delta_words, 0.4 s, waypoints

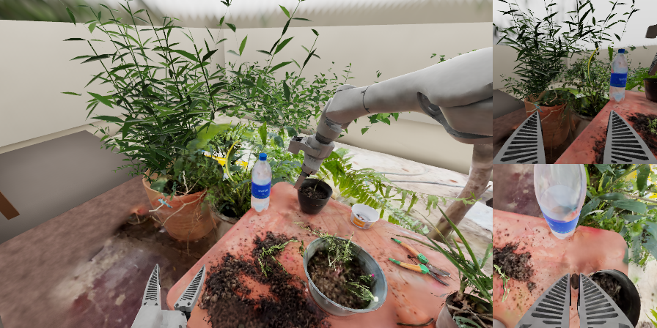R 211 512 641, -17 97 20, 47 -10 88, 14. L -184 548 309, 0 14 99, 100 0 0, 119. Base. Camera 685, 0 54 84, 100 0 0

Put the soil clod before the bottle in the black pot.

R right 31 down 8 away 19 tipaway 4 ccw 4 tipright 7 close 2 B500500500
